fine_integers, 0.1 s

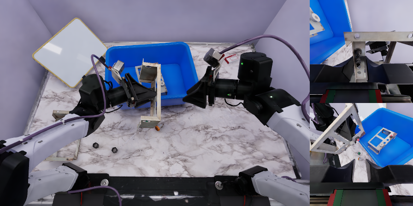R 267 -82 231, 31 89 -34, 87 -41 -28, 38. L 276 43 209, 45 -89 -10, -14 -18 97, 37. Camera -24 32 715, 47 0 -89, 1 -100 1
26746,-8243,23057,-18529,-9248,-10426,3787,27562,4333,20921,16835,2182,5157,3654

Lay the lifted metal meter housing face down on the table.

27190,-4831,21802,-14272,-12237,-12130,3786,27562,4333,20920,16835,2182,5157,0
